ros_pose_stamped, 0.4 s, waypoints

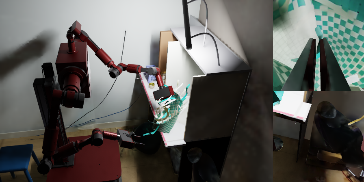R 389 -418 114, 92 0 -39, 11 -96 27, 92. L 647 -84 107, 20 -64 -74, 65 -48 59, 4. Camera 208 -1553 1291, 11 82 -56, 99 -14 0
right_pose: {position: {x: 0.3891, y: -0.4181, z: 0.1140}, orientation: {x: 0.823, y: 0.124, z: 0.548, w: 0.082}}
right_gripper: {position: 0.0916}
left_pose: {position: {x: 0.6472, y: -0.0845, z: 0.1071}, orientation: {x: 0.860, y: 0.361, z: -0.035, w: 0.360}}
left_gripper: {position: 0.0044}

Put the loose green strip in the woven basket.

right_pose: {position: {x: 0.3892, y: -0.4158, z: 0.1154}, orientation: {x: 0.823, y: 0.124, z: 0.549, w: 0.082}}
left_pose: {position: {x: 0.6485, y: -0.0869, z: 0.1054}, orientation: {x: 0.861, y: 0.356, z: -0.048, w: 0.360}}
left_gripper: {position: 0.0000}
